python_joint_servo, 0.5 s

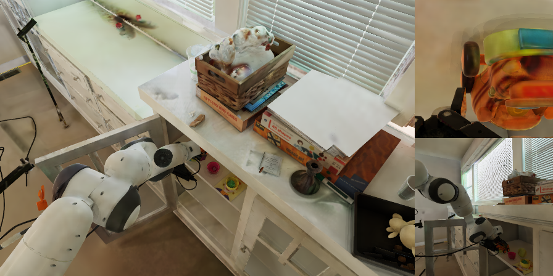R joints 1 68 12 -80 29 196 -33, 832 89 48, 72 8 -69, -6 100 6, 87. Camera 204 -373 1081, 54 34 -77, 53 -85 0
arm.servo_j([0.023, 1.192, 0.215, -1.393, 0.509, 3.421, -0.574])
arm.gripper.move(0.087)

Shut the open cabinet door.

arm.servo_j([-0.018, 1.164, 0.267, -1.462, 0.483, 3.477, -0.587])
